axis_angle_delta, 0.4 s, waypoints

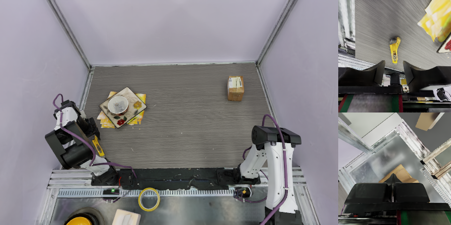R -293 -369 169, -46 -64 -62, -79 61 -4, 0. L 181 422 59, 2 1 -100, 53 -85 0, 58. Camera -178 -1 944, 50 3 -86, -1 -100 -3

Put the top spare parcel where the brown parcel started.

right position: 0.0 4.0 -0.2; rotation: 0.81 0.57 -0.09 1.9
left position: 0.0 0.0 0.0; rotation: -0.35 0.93 0.10 0.4; gripper: 5.8
